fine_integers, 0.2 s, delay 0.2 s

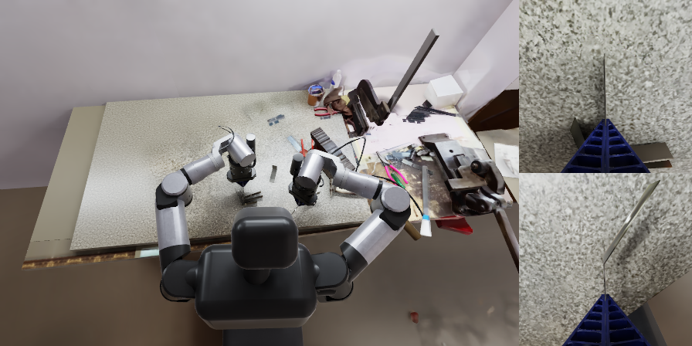R 314 -185 59, 0 0 -100, -64 -77 0, 3. L 428 54 25, 0 1 -100, 14 -99 -1, 3. Camera -91 -14 1120, 47 -1 -88, -3 -100 -1
31428,-18488,5919,29505,-10687,-50,258,42767,5371,2483,-31214,-2201,22,282

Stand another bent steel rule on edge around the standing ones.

31427,-18507,5964,29511,-10664,-37,0,42637,5368,2051,-31186,-2216,65,0
